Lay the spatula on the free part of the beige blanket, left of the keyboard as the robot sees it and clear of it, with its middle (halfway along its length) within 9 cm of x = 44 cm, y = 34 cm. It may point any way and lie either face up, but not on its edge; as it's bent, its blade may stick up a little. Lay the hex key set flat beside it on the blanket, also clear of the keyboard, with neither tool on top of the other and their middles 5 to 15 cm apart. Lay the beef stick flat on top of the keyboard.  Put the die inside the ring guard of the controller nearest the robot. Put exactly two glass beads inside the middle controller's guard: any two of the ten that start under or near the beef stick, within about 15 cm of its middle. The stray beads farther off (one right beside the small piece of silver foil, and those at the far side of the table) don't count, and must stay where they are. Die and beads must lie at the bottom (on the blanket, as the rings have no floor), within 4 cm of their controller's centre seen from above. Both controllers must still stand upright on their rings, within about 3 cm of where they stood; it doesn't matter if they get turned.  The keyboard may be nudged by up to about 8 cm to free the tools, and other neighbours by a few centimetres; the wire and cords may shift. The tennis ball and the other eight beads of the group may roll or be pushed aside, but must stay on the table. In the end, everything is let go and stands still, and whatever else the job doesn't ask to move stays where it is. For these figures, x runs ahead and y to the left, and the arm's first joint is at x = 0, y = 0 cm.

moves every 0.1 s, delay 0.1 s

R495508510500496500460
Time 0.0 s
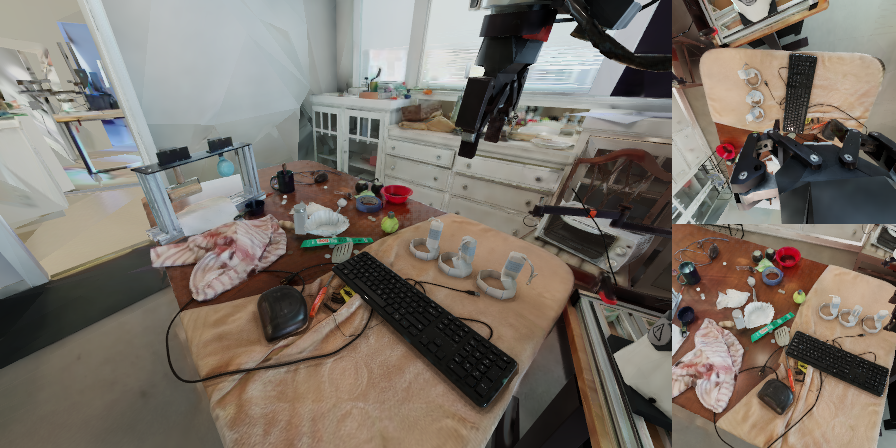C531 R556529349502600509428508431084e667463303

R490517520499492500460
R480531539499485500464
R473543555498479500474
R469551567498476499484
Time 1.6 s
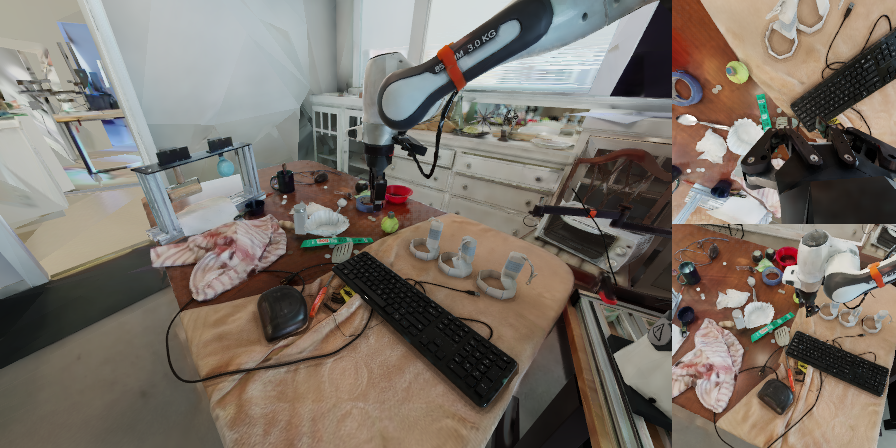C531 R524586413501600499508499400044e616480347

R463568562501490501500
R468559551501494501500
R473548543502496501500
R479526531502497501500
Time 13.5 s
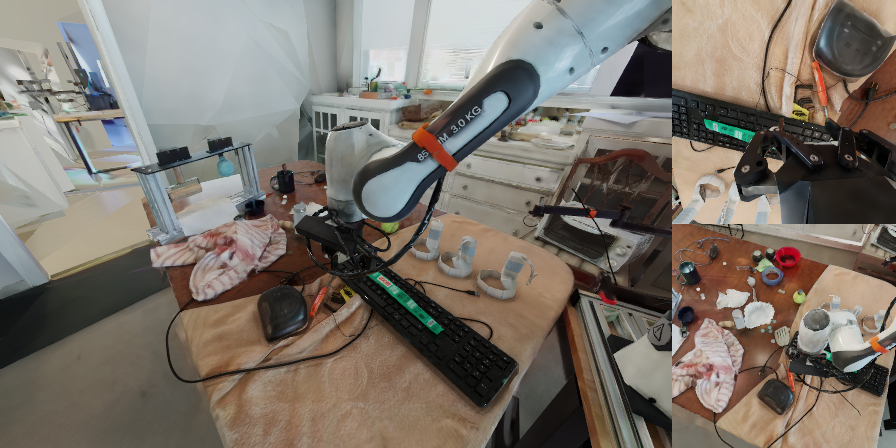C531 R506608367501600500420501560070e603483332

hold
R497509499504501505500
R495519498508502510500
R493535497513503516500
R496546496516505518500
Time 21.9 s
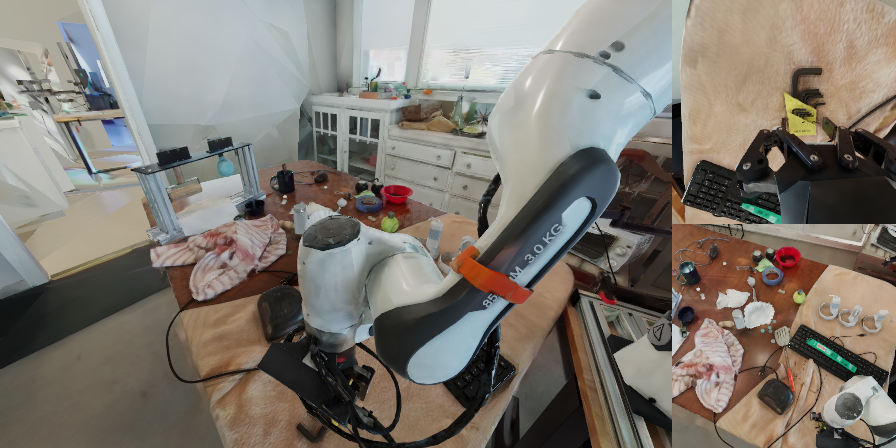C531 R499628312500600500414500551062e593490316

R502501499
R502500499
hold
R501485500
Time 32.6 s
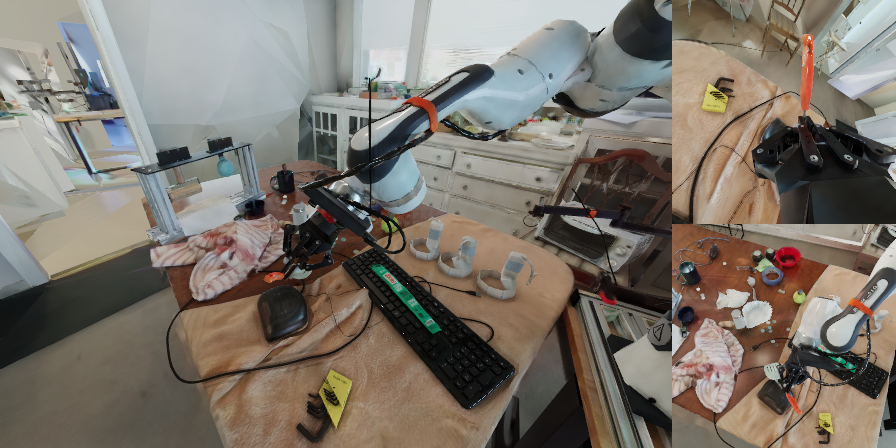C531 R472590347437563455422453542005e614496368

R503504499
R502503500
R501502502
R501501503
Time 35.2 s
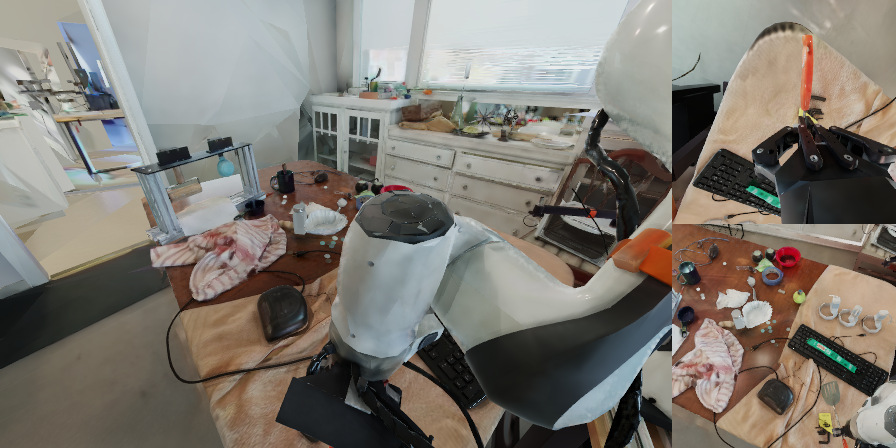C531 R507613293491599507406489532005e605479309

R515550493504499496495
R505541499502498498495
R498528499
R496518497
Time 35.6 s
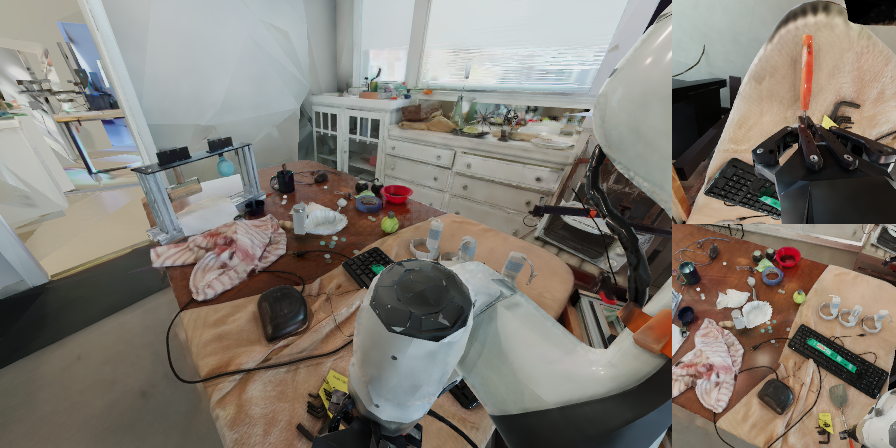C531 R512624292496599510406493533005e602482306

R495512495501498501521
R494511495501498501521
R495510495501497501520
R495511495501497501510
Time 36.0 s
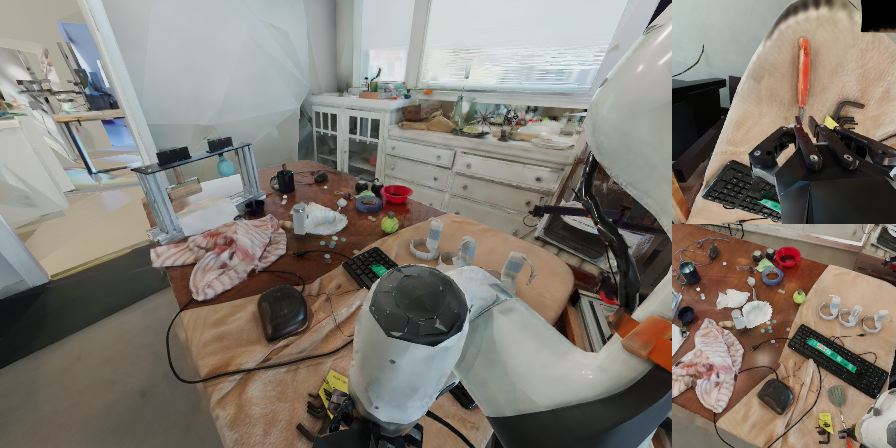C531 R512625292495599510406492532026e600483305

R496510495
R496509496
R497506498
R498502500
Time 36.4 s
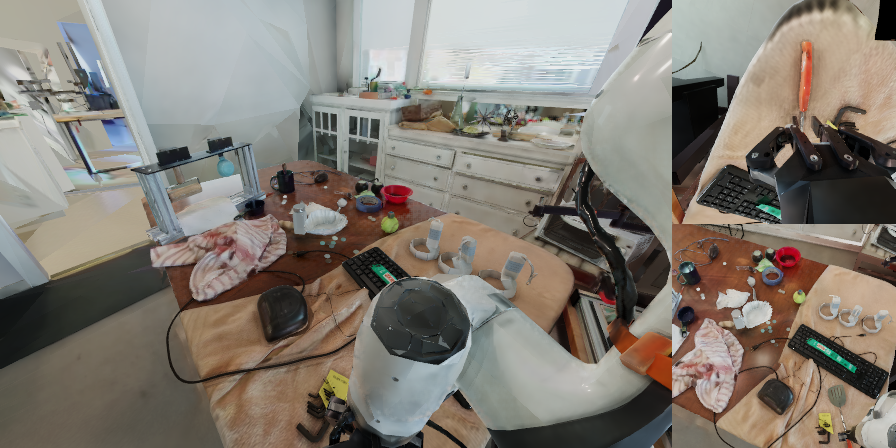C531 R511628291494599511405491530026e599484305

hold
R500498501
R501498500
R502498500
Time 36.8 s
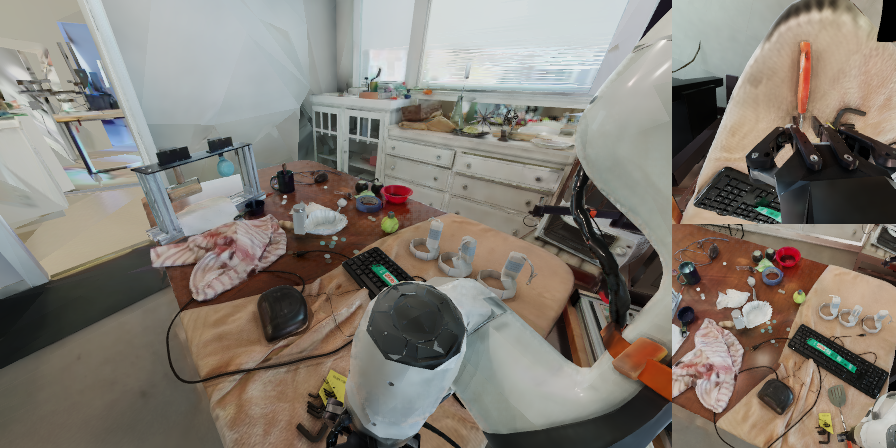C531 R510627291494599511405491530026e600483305

R502499500
R502499500
R502499500
R502499500
R502499500
R502499500
R502484502
R502469503
R501443511
R503423518
R503428543499497497508
R502442563497494496508
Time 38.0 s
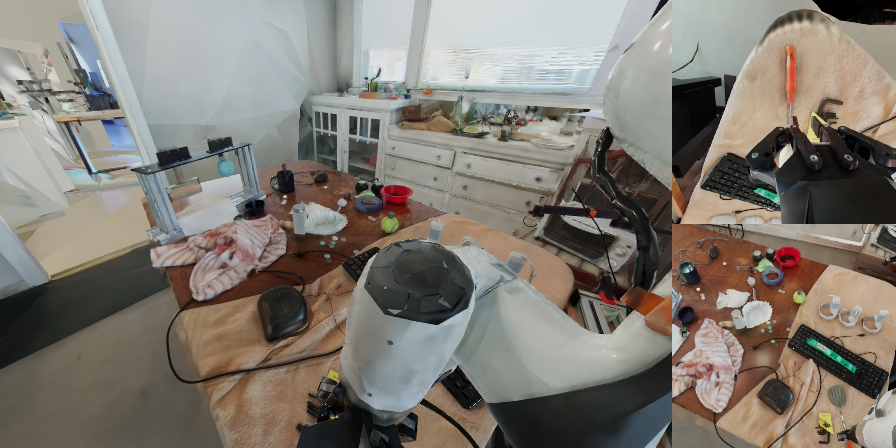C531 R507611296492599513406488531028e605479308

R502468580496492495506
R501489588495491495500
R499501588495491495500
R496504586494491495500
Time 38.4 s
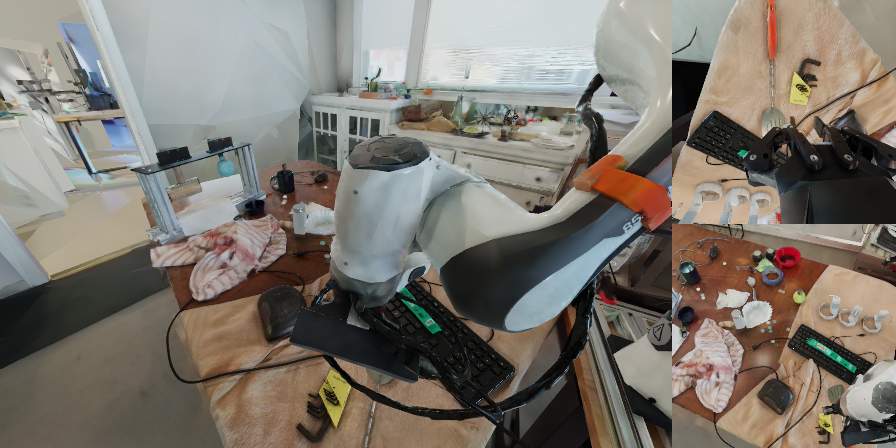C531 R506602323494599511404491525034e610475316

R490504584494490495500
R485504583494490496500
R483506583494490496500
R481507583494490496500
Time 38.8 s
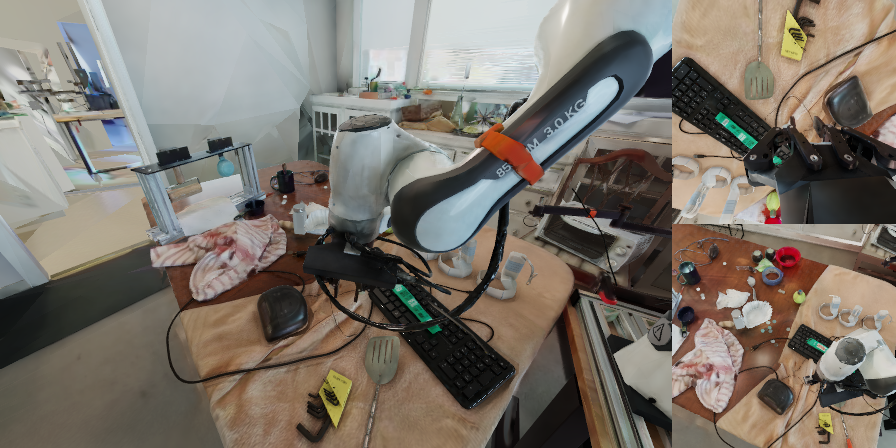C531 R504601352495600509402494518034e608477326

R480507584494490496500
R479507585493490496500
R478508585493490496500
R477508586493490497500
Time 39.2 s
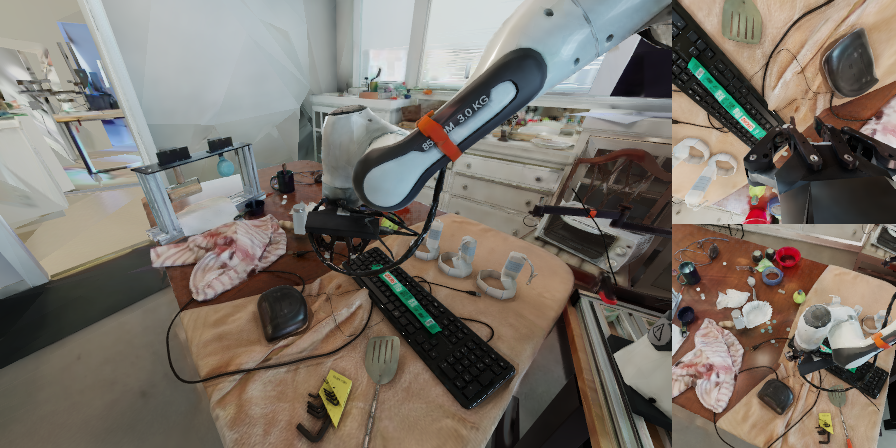C531 R501601380498600507401497511034e603484336

R476517583493490497500
R475526579493491498500
R477536560493493499500
R479542542494494499500
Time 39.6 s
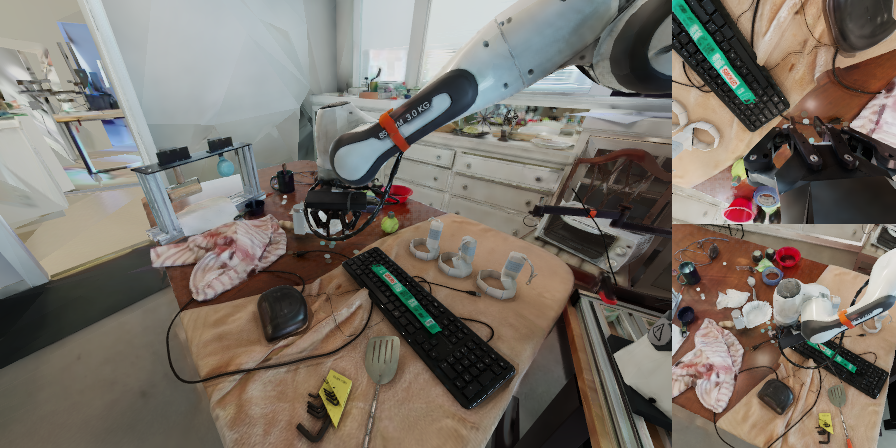C531 R498605406500600505400500506034e596496346

R482533520494495500500
R484520504494496500500
R487508496494497501500
R490501494494497501500
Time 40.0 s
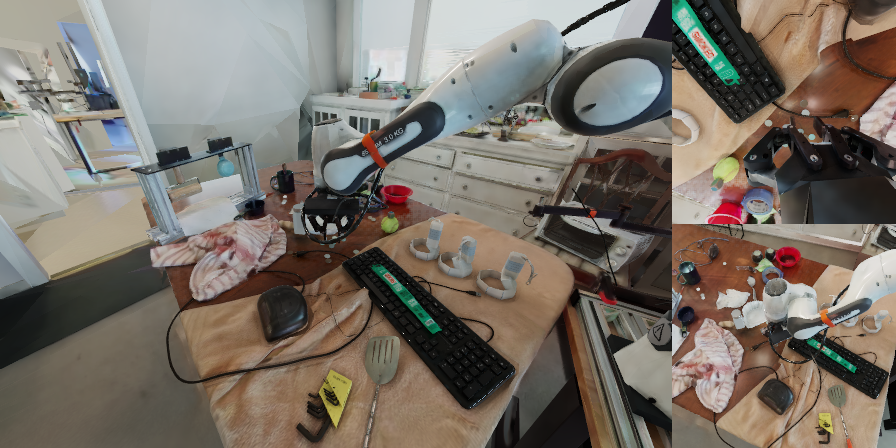C531 R495613412501600505400501504034e592506351

R493500493495497501500
R494501493495497501500
R496503494496498500500
R497503497497499500500
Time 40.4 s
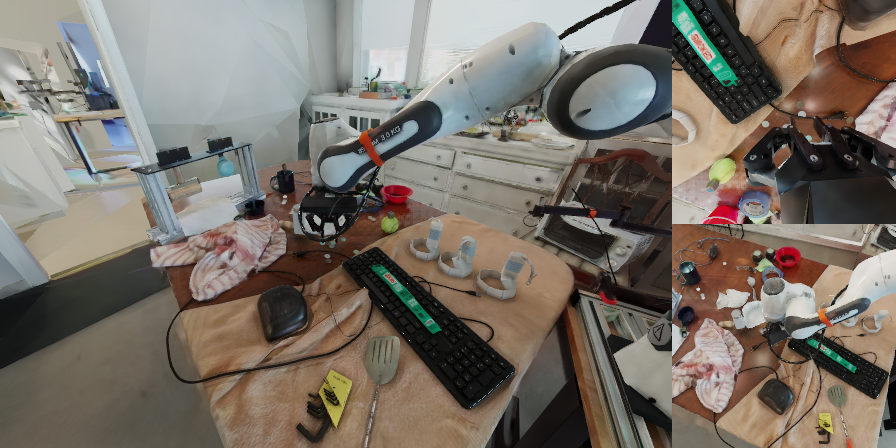C531 R494612411501600502400500502034e591507352

R499503499
hold
hold
hold
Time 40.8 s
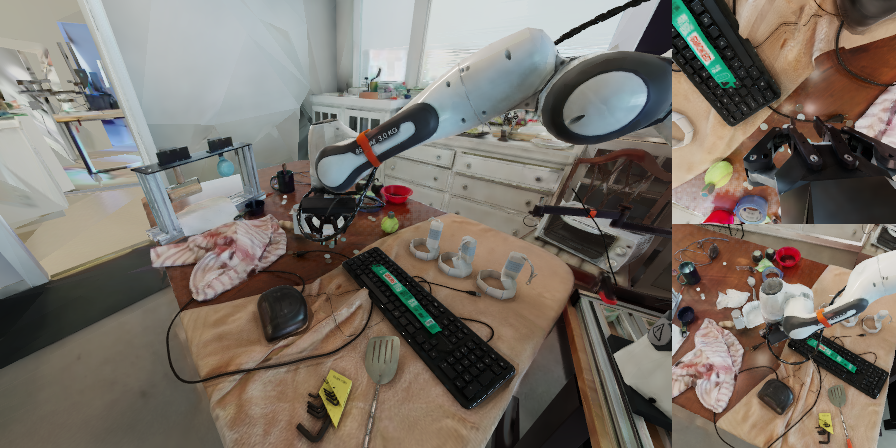C531 R493614411501600500400501502034e591508352

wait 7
R500506498500506500500
R498514496500512500500
R497528495500515500500
R496541495501516500500
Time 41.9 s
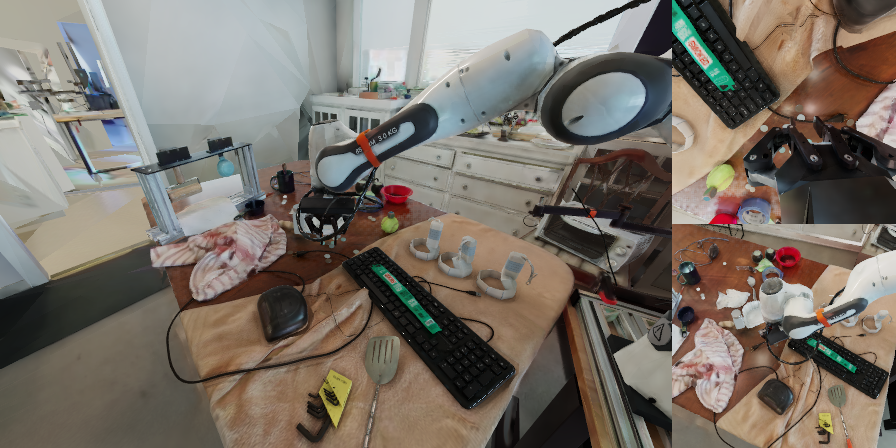C531 R493615410501600498400501508034e590510353

R496544498502512500500
R495542501503508501500
R494531504503505501500
R494520505503504501500
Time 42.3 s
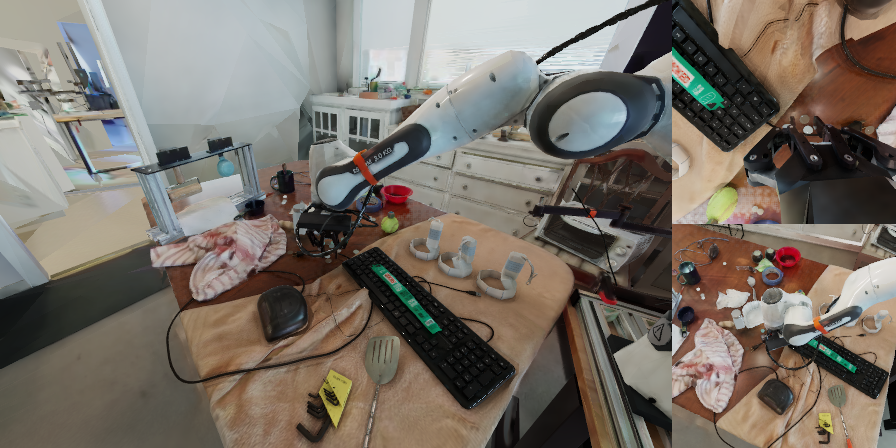C531 R494627408502600497401502516034e589514353

R493512506503503502500
R492509507503503502500
R493507507503503502500
R493508506503503502500
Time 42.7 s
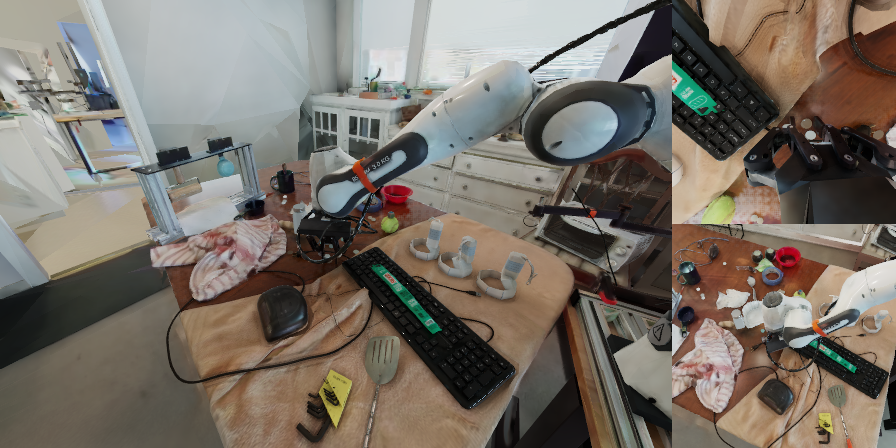C531 R494630407502600497401502516034e588516353

R494507506503503502466
R494507507503503501466
R494506507503503501469
R494506507503503501480
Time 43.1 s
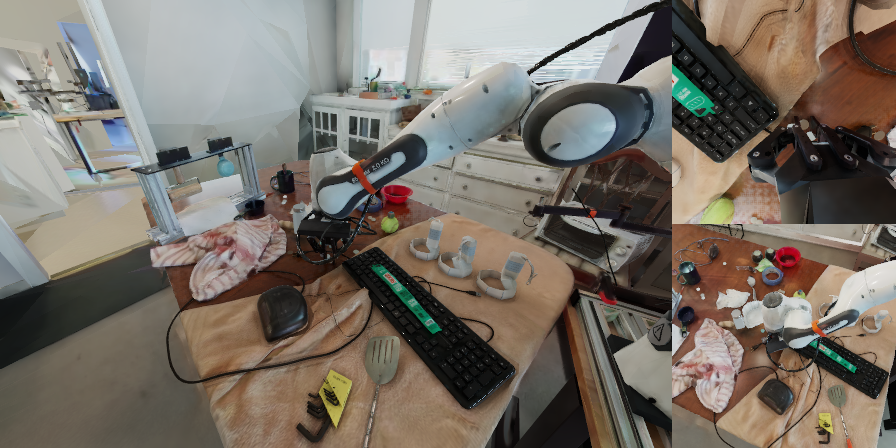C531 R493630408501600497401502517019e588516353

R495506506503503501481
R496506506503503501481
R496506506503502501481
R496506506503502501490
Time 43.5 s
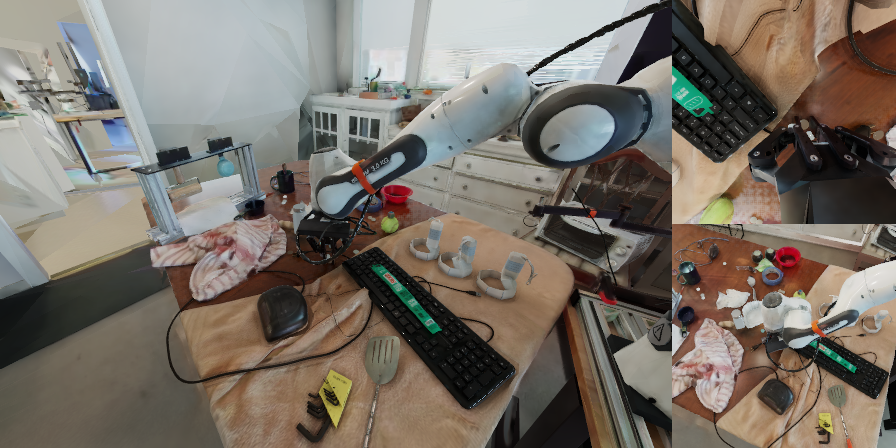C531 R493630408501600497401502517019e587517353

R496505505503502501490
R497505503
R498505501
R500505500
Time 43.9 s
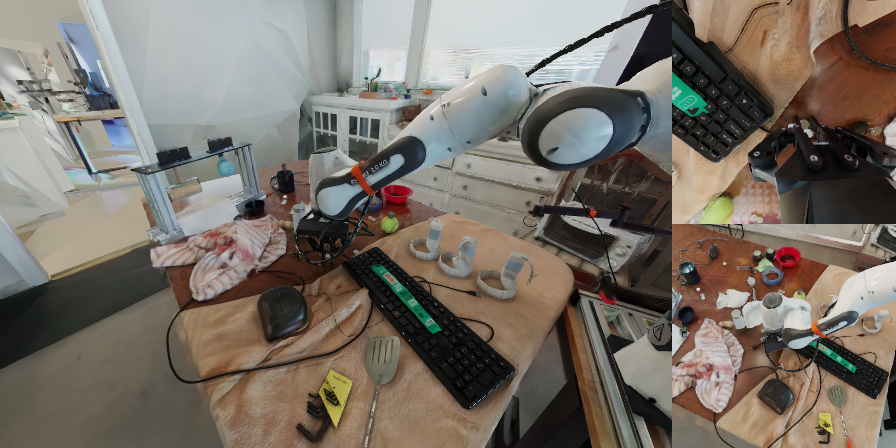C531 R492630409500600500402500519019e587517353

R500505500
R501505499
R501505499
R501505499
R501505499
R501505499
R501505499
R502505499
R502492499
R503478499
R509453499499498500490
R515428500499496500490
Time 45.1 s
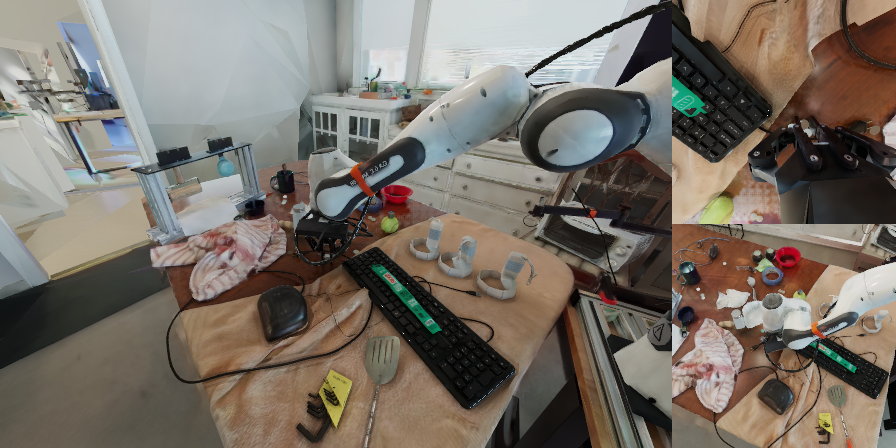C531 R492629410500600500402500519019e588515353

R539419498497488502490
R564420494495480502490
R588432489493474502490
R600443484492470504490
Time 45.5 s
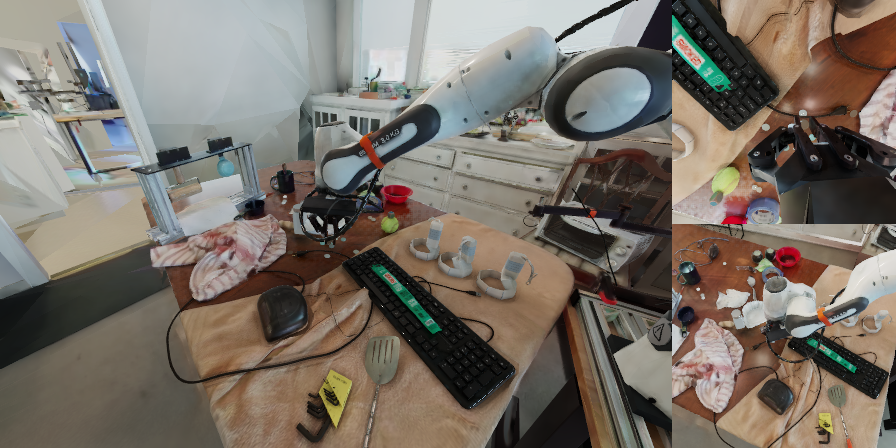C531 R500611414497600500400497507019e596502352

R603450479492467506490
R602453476492466507490
R601454474493465507490
R598453474494465508490
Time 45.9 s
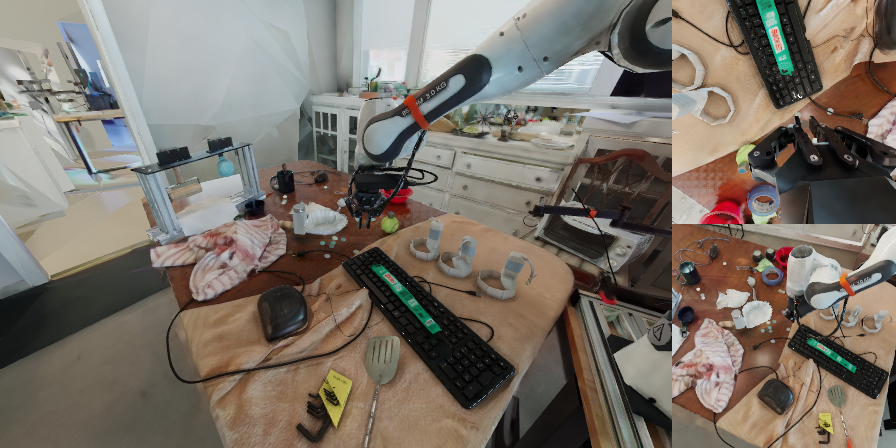C531 R527600416493599490403491479019e613484352

R597457474495467507490
R598461474495468507490
R599472473495473505490
R599482474496478504490
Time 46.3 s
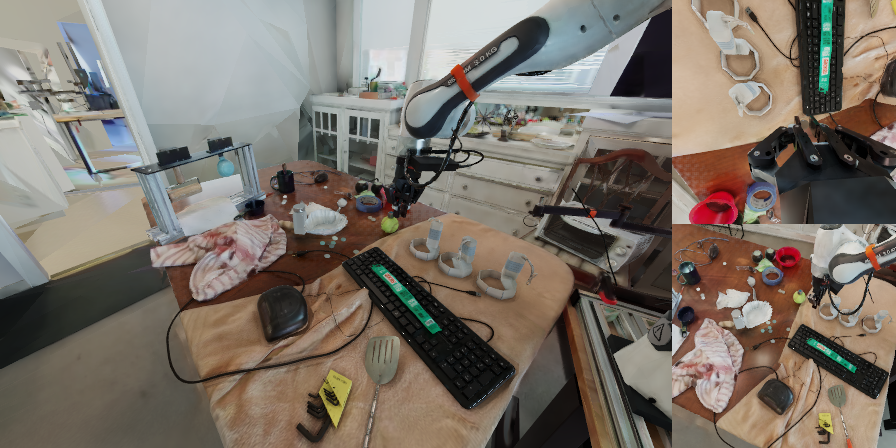C531 R553592416490598483413483453019e629473347

R597495475498485503490
R594503476498489502490
R577505478499492501490
R560503481501494502490
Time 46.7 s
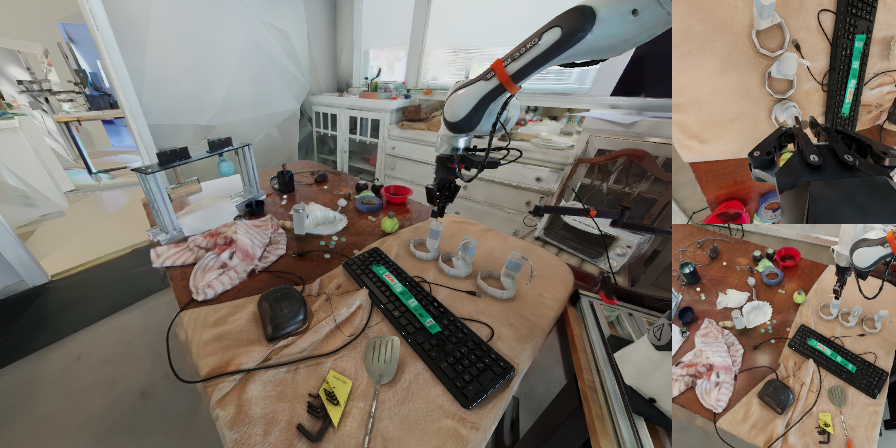C531 R580595414491597479418481447019e639468342

R536498483502495502490
R519494484502495502490
R508491486502495502490
R504490488502495502490
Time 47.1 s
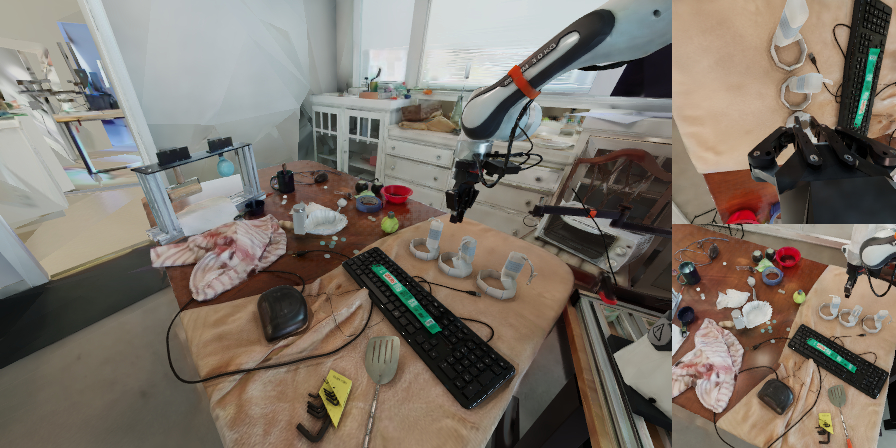C531 R588597413491597479418481446019e642466339

R504490489501495502490
R504490489501495501490
R503490490501496501490
R502492492
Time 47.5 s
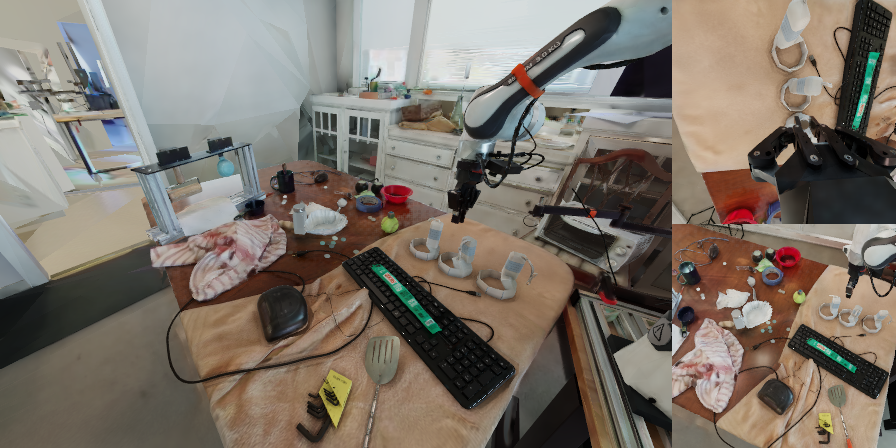C531 R589595412490597480420480444019e643466338

R502495495
R502498498
R502500500
R501502502
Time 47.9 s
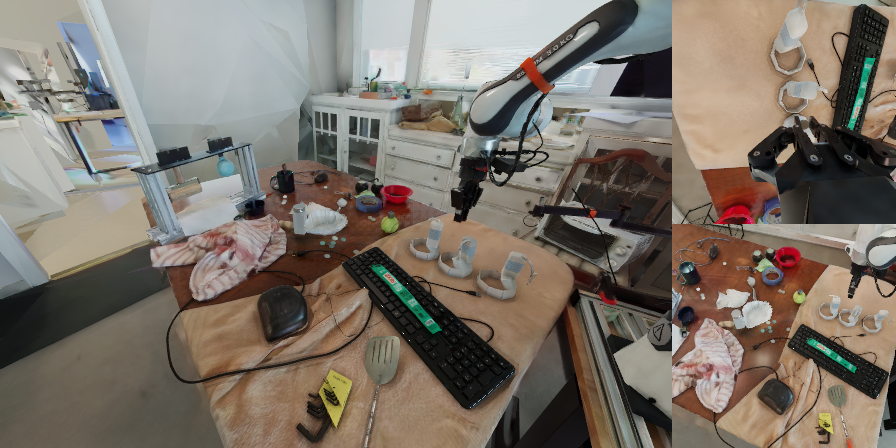C531 R589594410490598480421480442019e645465335

R501502502
R500502501
R500502501
R500502501
R500502501
R500502501
hold
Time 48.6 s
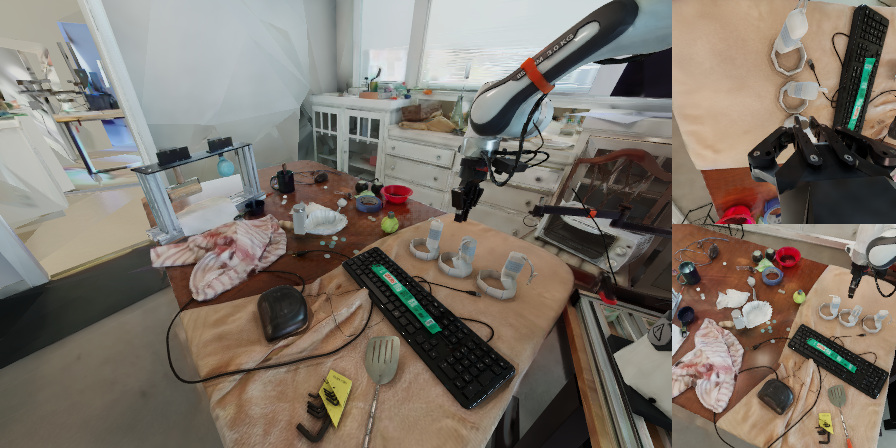C531 R589594410490597480421480443019e645465335

hold
R499500502
R499499502
R499499502
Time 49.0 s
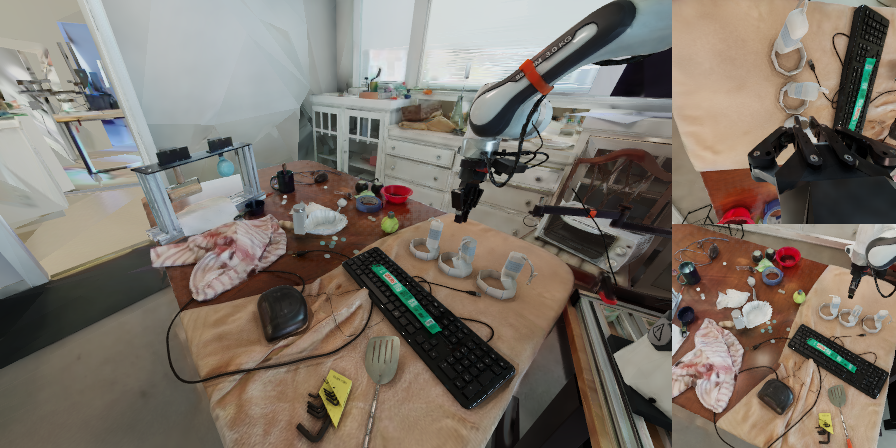C531 R589594410490597480421480443019e644465336

hold
hold
hold
hold
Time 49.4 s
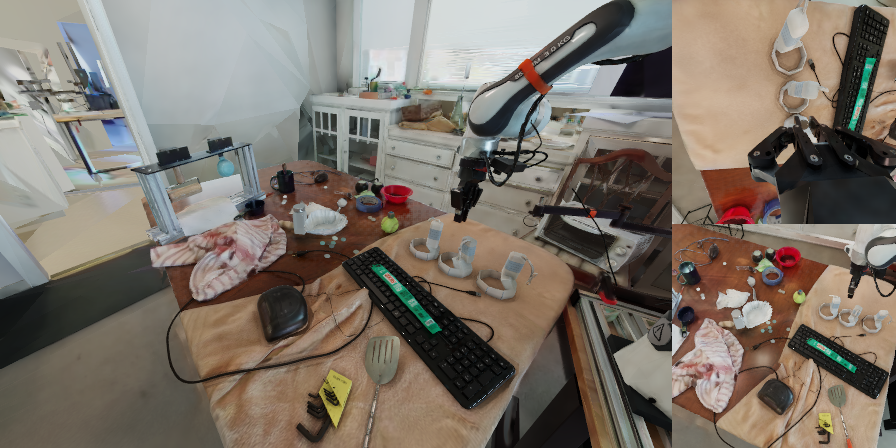C531 R589594410491597480421480442019e644465336

hold
R500512499498498503490
R501524497495496506490
R499540494494495508490
R496551493494495509490
R492557492497497507490
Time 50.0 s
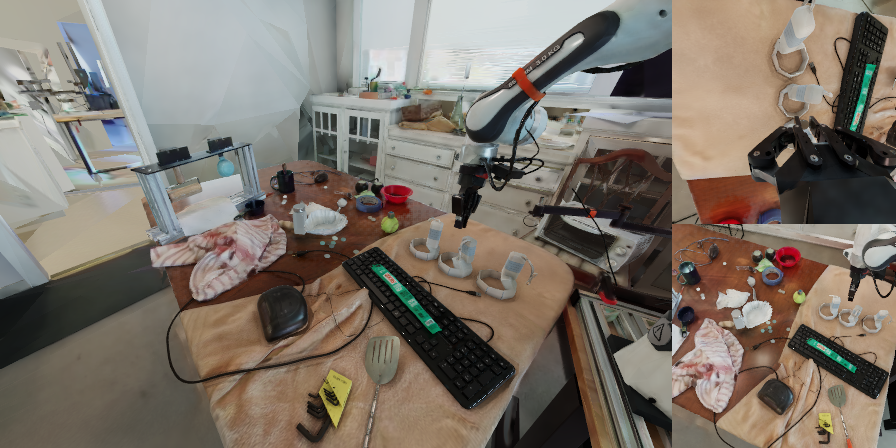C531 R590602408488596473425474439019e641467341

R490559491499499505490
R489551490501500504490
R490542490501501503490
R492530493502501503490
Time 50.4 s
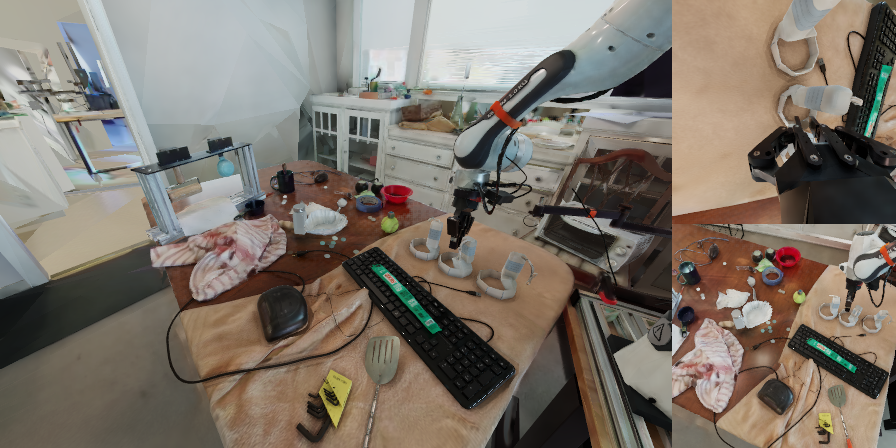C531 R588618405487595470427470439019e636472349

R493522495503501503490
R495513498503502503490
R497507499503502503490
R498503500503502503490
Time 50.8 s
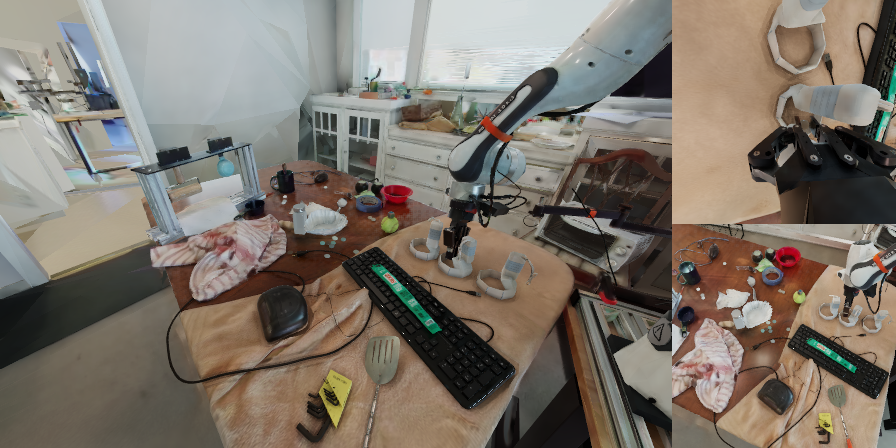C531 R586623403487594470427470439019e634474353

R499501500503502503490
R499502500503502502514
R499502499503502502507
R500502498502501502507
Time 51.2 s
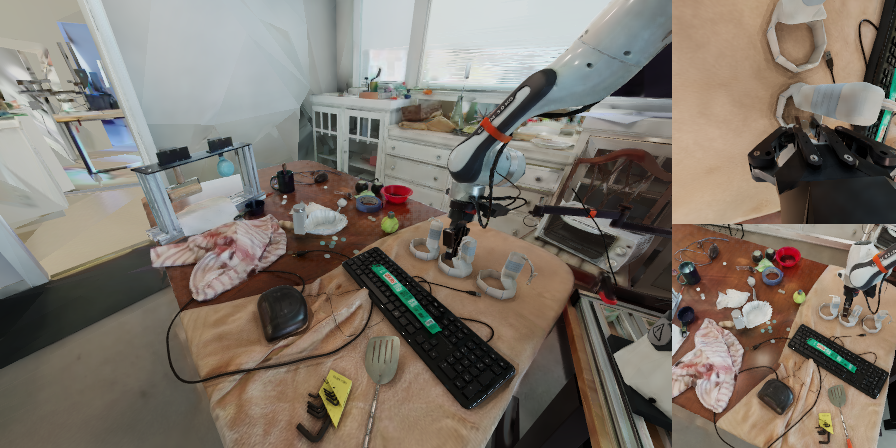C531 R586624404485595471427470439026e633474353

R500501498
hold
hold
R500498500
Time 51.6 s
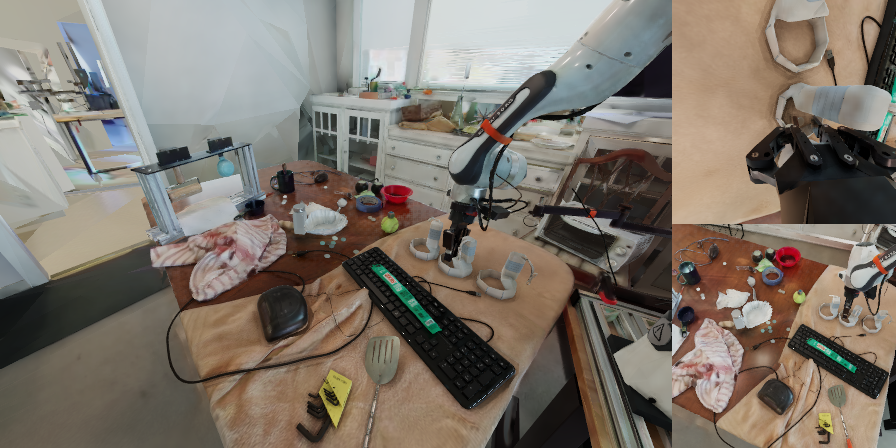C531 R586625403484595472427470439025e633474353

R500498500
R500498499
R501498499
R501498499
R501498500
R501498500
hold
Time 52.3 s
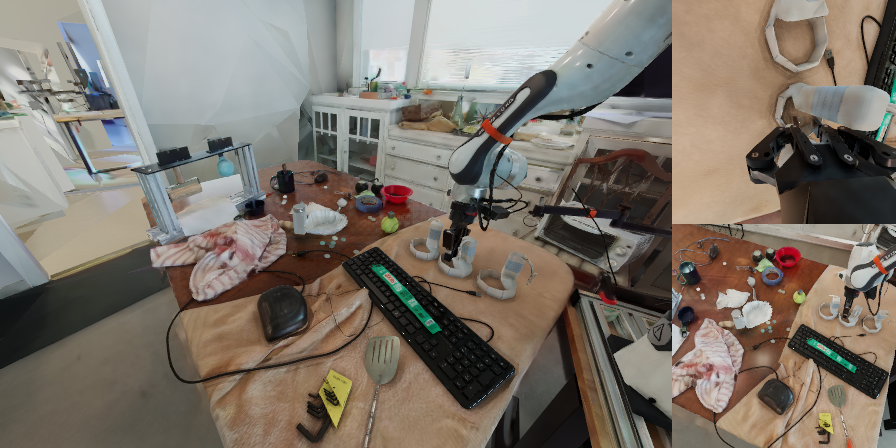C531 R586624403484595472427470439025e634474352

hold
hold
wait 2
R502490503
R504479506
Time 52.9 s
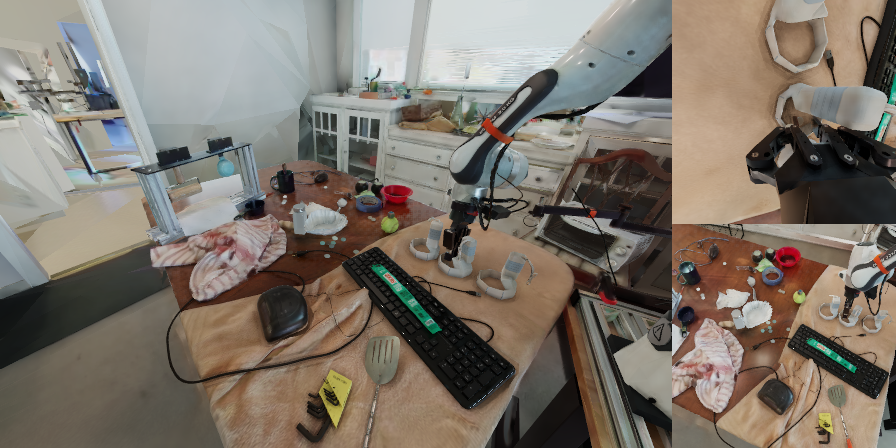C531 R586624404484595473427470439025e634473351

R506467509
R508458510
R511442514
R515428519
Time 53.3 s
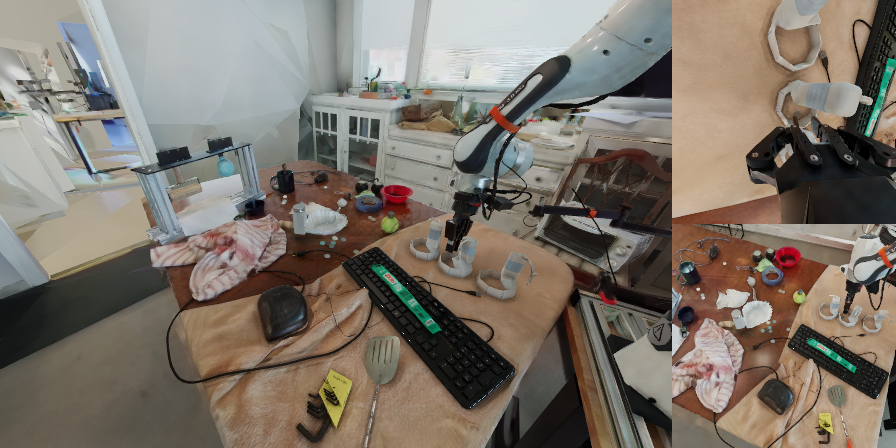C531 R587614407481595474427469439025e638470347

R505427521500499496500
R494431522501500495500
R465454518504500493500
R440476515505499491500
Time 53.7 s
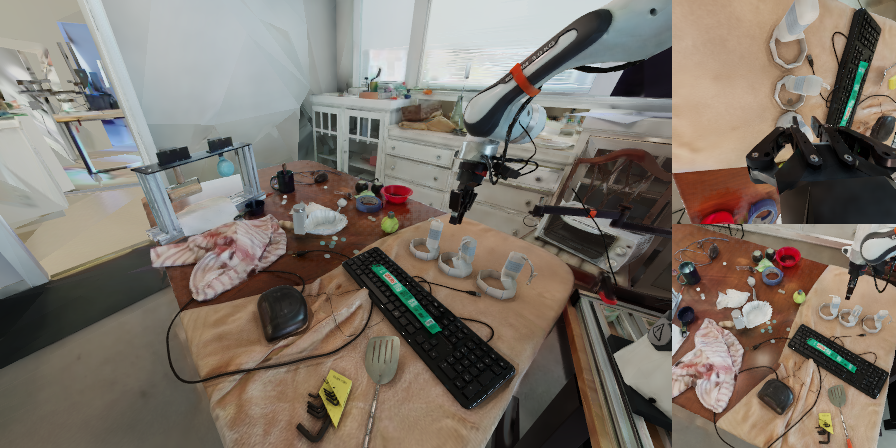C531 R585593413481595476429470437025e641467340

R421496513507499490500
R411508513507498489500
R409520519509499489508
R409529525510499489508
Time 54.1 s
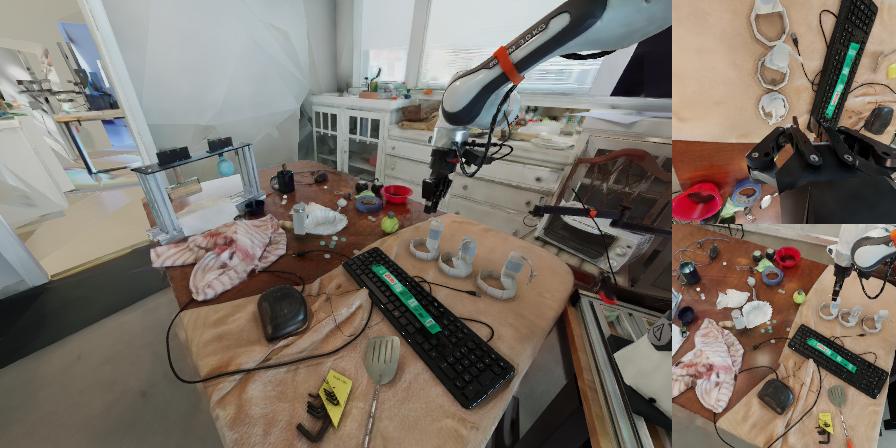C531 R560589413488598484429480432028e634469341

R409537528511500490506
R409542529511500490500
R412550528510500491500
R414556528509501492500
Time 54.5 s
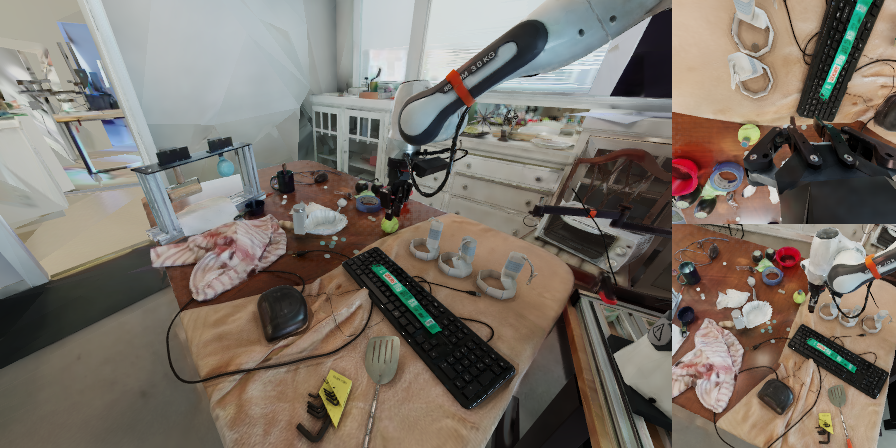C531 R535596415496600494431492428034e619479349

R431556526507502494500
R448553525505502496500
R470539523503503497500
R485524522503503497500
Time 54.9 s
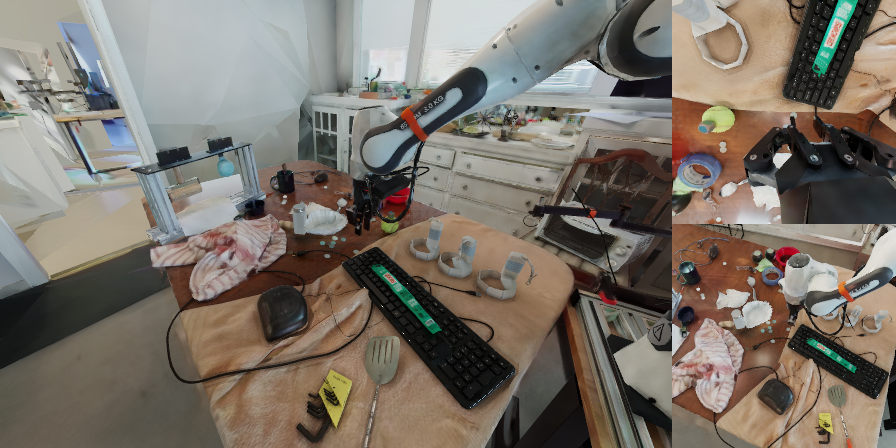C531 R517610417498600497431497427034e606491355

R493512519503503498500
R497506515503503498500
R499506512502503497500
R500507510502503497500
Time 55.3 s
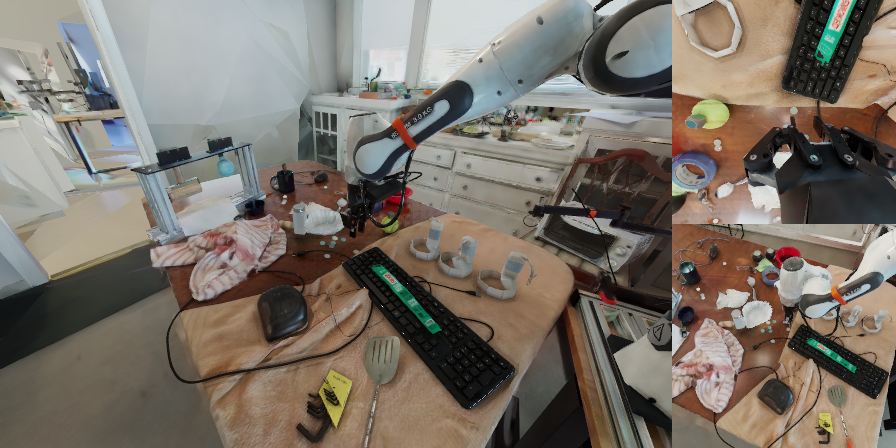C531 R515611420498600499431498428034e604495357

R501508508501502497500
R502507505
R502504502
hold
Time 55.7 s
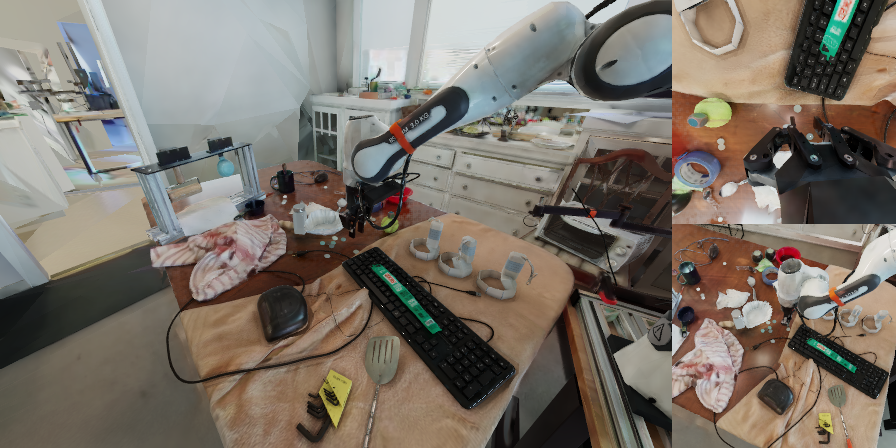C531 R515614422500600500430500429034e603497358

hold
R500498498
R500498498
R500499498
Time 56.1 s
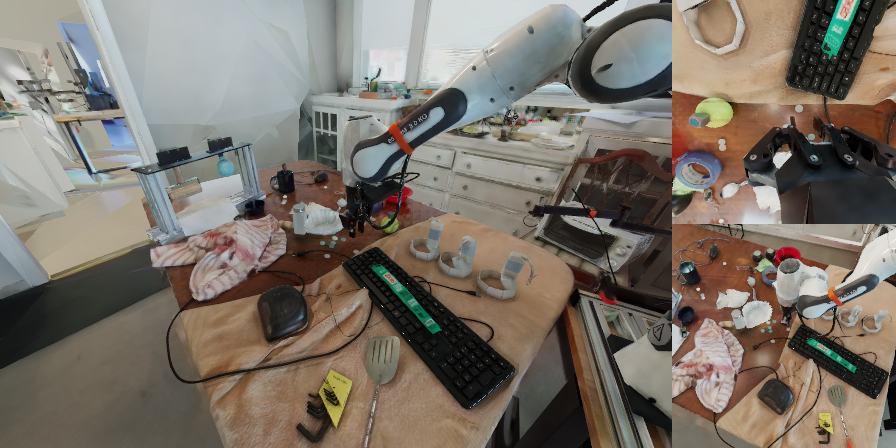C531 R515613422501600500429500429034e602497358

R500499498
R500499498
R500499498
hold
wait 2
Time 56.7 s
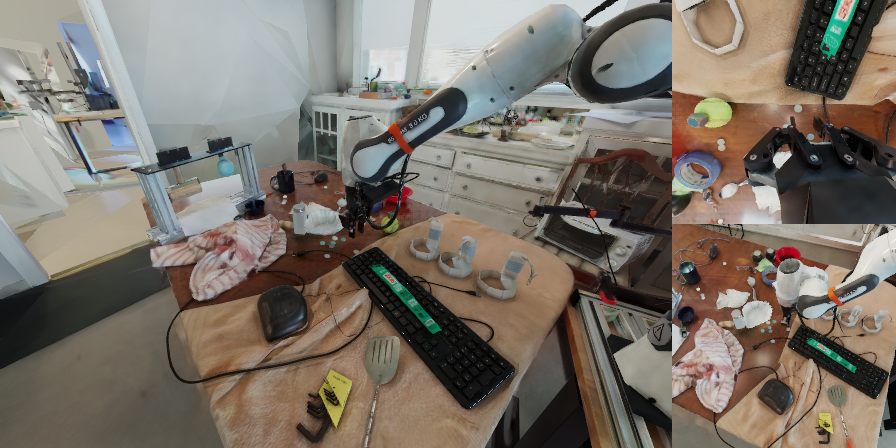C531 R515613422500600500429500429034e602498358

hold
R501510499
R501520500500498500500
R501533500
R500542501
R498541502
R496535503502498502500
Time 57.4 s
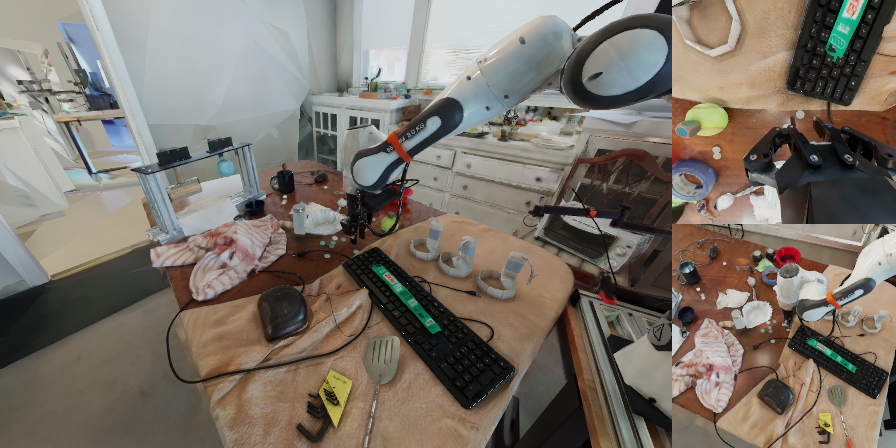C531 R517622421502600498430500429034e601500359

R495525504502498502500
R494517505502499502500
R494511505502499503500
R493509505502499503500
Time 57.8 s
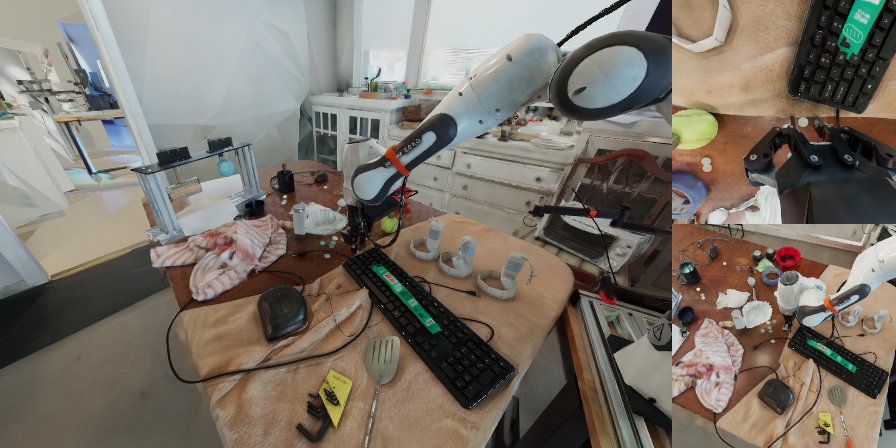C531 R517628421503600498430501429034e600503360

R494508505502499503500
R494508505
R495508505501499502466
R495508505501499502466
